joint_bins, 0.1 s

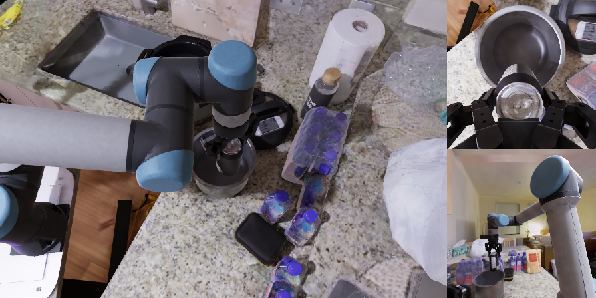R joints -182 -80 96 -106 -90 -118, 553 109 260, 0 0 -100, 90 43 0, 60. Camera 516 -208 878, 3 45 -89, 100 -7 0

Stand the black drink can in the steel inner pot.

128 129 128 127 128 128 60
